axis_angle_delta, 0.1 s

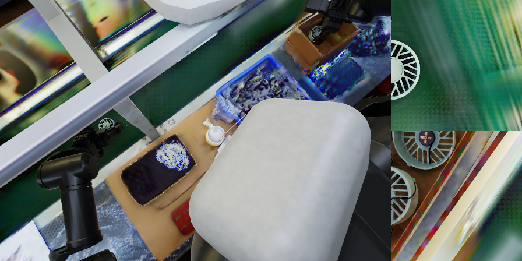R 305 -758 36, 15 -27 -95, 50 -81 31, 65. L 551 211 4, 52 -24 -82, -42 -91 0, 92. Camera 157 50 852, 17 -13 -98, -62 -78 0

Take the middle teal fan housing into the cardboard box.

right position: -0.3 -0.4 -1.0; rotation: -0.44 0.90 -0.09 0.5; gripper: 5.4
left position: 0.0 -0.2 0.0; rotation: -0.71 0.07 -0.70 0.3; gripper: 9.2
